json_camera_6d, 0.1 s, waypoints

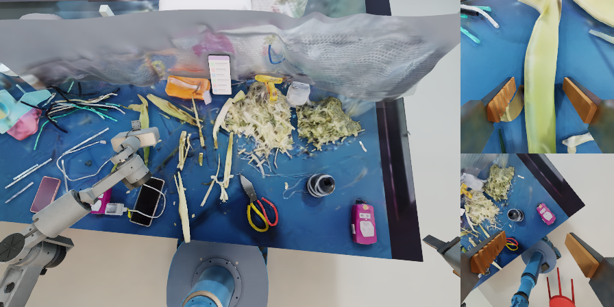R 381 183 394, 10 -4 99, 68 73 -3, 68. L -336 -83 867, -17 -30 94, 98 -19 12, 53. Camera 800, -9 -27 -96
{"right": {"position": [0.381, 0.183, 0.394], "rotation": [0.726, -0.680, -0.101, 0.680, 0.732, -0.034], "gripper": 0.068}, "left": {"position": [-0.336, -0.083, 0.867], "rotation": [-0.138, -0.936, -0.325, 0.976, -0.185, 0.118], "gripper": 0.053}}

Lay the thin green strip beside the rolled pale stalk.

{"right": {"position": [0.381, 0.183, 0.394], "rotation": [0.726, -0.680, -0.100, 0.680, 0.732, -0.034], "gripper": 0.068}, "left": {"position": [-0.343, -0.087, 0.822], "rotation": [-0.137, -0.936, -0.325, 0.976, -0.183, 0.116], "gripper": 0.051}}
